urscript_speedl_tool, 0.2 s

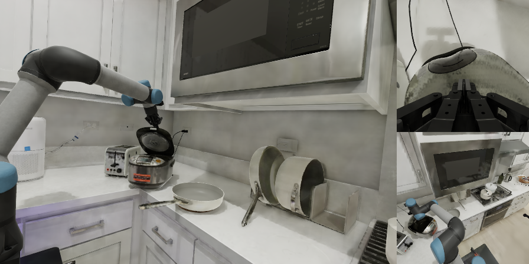R -266 41 1228, 23 87 44, 89 0 -46, 1. Camera 386, 0 4 100, 100 -7 0

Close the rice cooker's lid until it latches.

speedl(in_tool([-0.171, 0.040, 0.078, 0.01, -0.36, 0.00]), a=5)
rq_move(255)
